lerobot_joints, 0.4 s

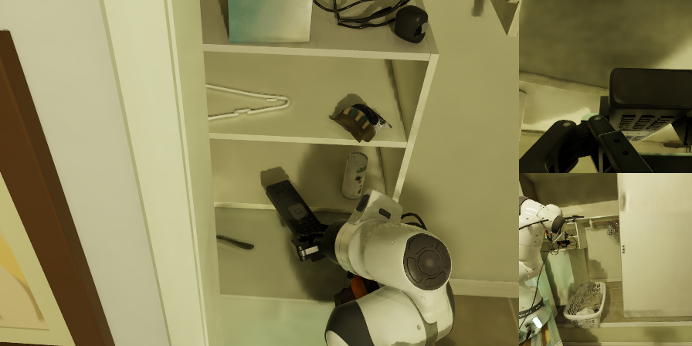R joints -51 34 109 -123 -36 156 2, 530 -399 871, 73 -23 -65, 30 95 0, 52. Camera 126 136 1658, 52 -51 -69, -70 -72 1
{"j1.pos": -51.4, "j2.pos": 34.1, "j3.pos": 109.2, "j4.pos": -122.7, "j5.pos": -36.0, "j6.pos": 156.1, "j7.pos": 2.2, "grip.pos": 60}

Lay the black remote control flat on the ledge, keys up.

{"j1.pos": -63.3, "j2.pos": 48.5, "j3.pos": 117.8, "j4.pos": -132.2, "j5.pos": -38.9, "j6.pos": 149.9, "j7.pos": -5.1, "grip.pos": 14}
